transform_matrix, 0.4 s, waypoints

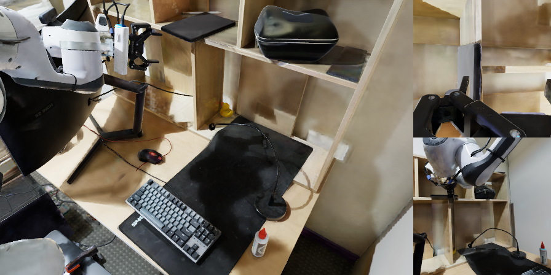R 719 196 486, 87 -40 -28, -28 6 -96, 88. Camera 66 -426 886, 61 41 -68, 55 -83 0
matrix: -0.402 -0.279 0.872 0.719 -0.914 0.058 -0.402 0.196 0.061 -0.959 -0.278 0.486; gripper: 0.088

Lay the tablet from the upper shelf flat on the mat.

matrix: -0.354 -0.100 0.930 0.736 -0.934 -0.009 -0.357 0.260 0.044 -0.995 -0.090 0.528; gripper: 0.087
